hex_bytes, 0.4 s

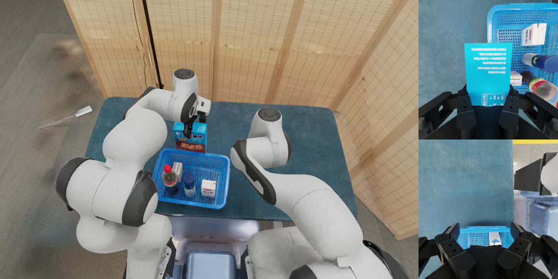R 190 931 492, 0 100 0, -14 0 -99, 85. L -68 921 651, 1 100 0, -16 0 -99, 45. Camera 1203, 1 84 55, 100 -2 0

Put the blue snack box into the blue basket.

80080080080080080000B9D3A2684080180381CF35
